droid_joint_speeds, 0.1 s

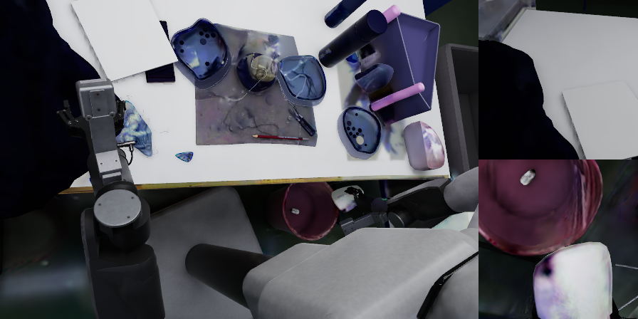R joints 11 71 -115 -77 4 16 -23, 3 -517 -185, 20 -17 -96, 97 14 18, 52. L joints 8 17 2 -126 -24 59 8, 467 215 185, 82 -12 -56, -14 -99 0, 70. Camera 261 277 849, 2 -40 -92, -38 -85 36

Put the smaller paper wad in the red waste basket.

[0.00, 0.01, 0.00, 0.00, -0.01, 0.00, 0.00, 0.75, 0.00, 0.00, 0.00, 0.00, 0.00, 0.00, 0.00, 0.00]
